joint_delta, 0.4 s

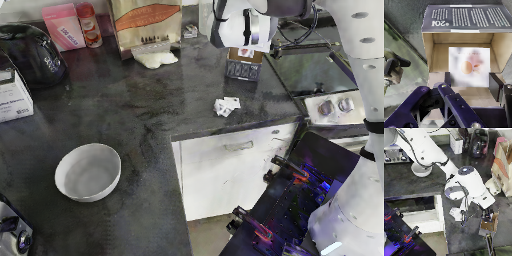R joints 12 36 -46 -124 31 174 14, 508 -426 131, 18 -47 -87, 93 37 0, 53. Camera 115 420 715, 40 -52 -75, -80 -61 0

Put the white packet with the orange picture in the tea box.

R394558607546514553483490
